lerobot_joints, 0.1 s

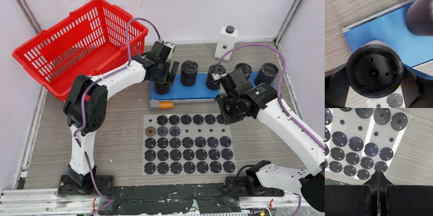R joints 30 65 59 -61 4 10, 197 -196 168, 38 14 -91, 35 -94 0, 0. L joints -35 116 90 -27 -10 -11, 423 33 105, 59 -21 -78, -35 -94 0, 72. Camera -201 4 945, 50 3 -87, 1 -100 -2
{"right_j1.pos": 30.4, "right_j2.pos": 65.1, "right_j3.pos": 59.4, "right_j4.pos": -60.7, "right_j5.pos": 4.2, "right_j6.pos": 9.5, "right_grip.pos": 0, "left_j1.pos": -35.0, "left_j2.pos": 115.8, "left_j3.pos": 90.3, "left_j4.pos": -26.8, "left_j5.pos": -9.8, "left_j6.pos": -11.4, "left_grip.pos": 83}

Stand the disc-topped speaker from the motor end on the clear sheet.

{"right_j1.pos": 30.4, "right_j2.pos": 65.1, "right_j3.pos": 59.4, "right_j4.pos": -60.7, "right_j5.pos": 4.2, "right_j6.pos": 9.5, "right_grip.pos": 0, "left_j1.pos": -35.7, "left_j2.pos": 112.8, "left_j3.pos": 94.0, "left_j4.pos": -33.7, "left_j5.pos": -10.7, "left_j6.pos": -12.5, "left_grip.pos": 69}
